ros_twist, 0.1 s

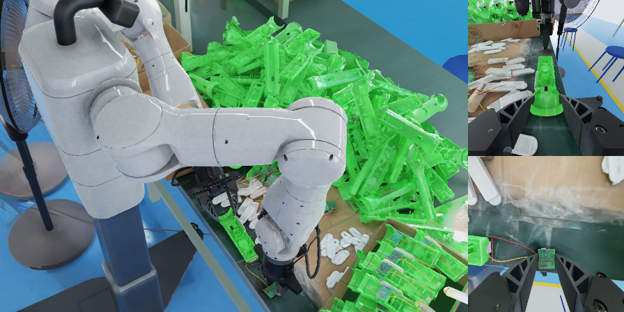R 223 -319 16, 0 3 -100, 11 -99 -3, 26. L 241 -80 28, -5 -81 -59, -100 6 0, 53. Camera -205 -829 1141, 37 59 -71, 85 -53 0

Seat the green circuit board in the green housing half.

right_twist: {linear: {x: 0.002, y: 0.048, z: 0.053}, angular: {x: 0.00, y: -0.02, z: -0.25}}
right_gripper: {position: 0.000}
left_twist: {linear: {x: 0.000, y: 0.000, z: 0.000}, angular: {x: 0.00, y: 0.00, z: 0.00}}
left_gripper: {position: 0.013}
